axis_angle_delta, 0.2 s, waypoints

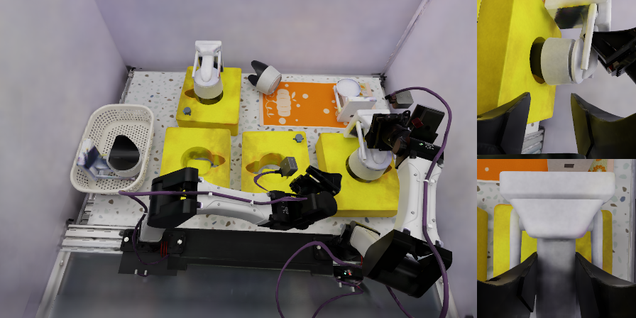R 300 -371 202, 79 3 -62, 6 -100 2, 40. L 159 -227 181, 84 -45 -30, 13 -37 92, 47. Camera -165 18 893, 47 3 -88, 4 -100 -1

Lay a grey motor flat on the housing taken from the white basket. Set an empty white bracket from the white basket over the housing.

right position: 0.2 -0.1 -1.2; rotation: 0.25 0.97 0.00 2.5; gripper: 0.0
left position: 0.0 0.0 0.0; rotation: 0.08 -0.49 0.87 0.1; gripper: 4.8
